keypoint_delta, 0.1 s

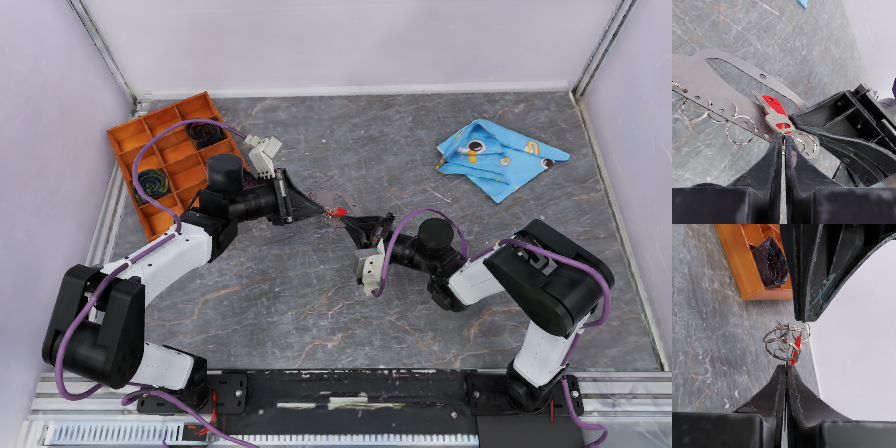R -12 817 458, -94 2 35, 17 -85 49, 2. L -68 792 478, 83 34 45, 53 -73 -43, 1. Camera 955, -3 87 49, 100 4 0

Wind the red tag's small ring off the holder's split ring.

R500500500501496502499503498 L500500500498502502503496498
